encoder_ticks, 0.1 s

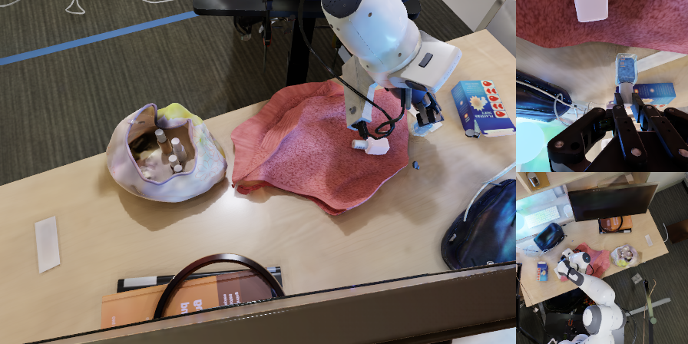R joints -44 53 53 -120 7 154 -101, 567 206 87, -1 67 -74, -100 2 3, 17. Camera 965 -126 607, -45 0 -89, -2 100 1
1550,2647,2647,684,2129,3803,904,17

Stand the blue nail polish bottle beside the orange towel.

1521,2720,2665,695,2134,3830,852,0
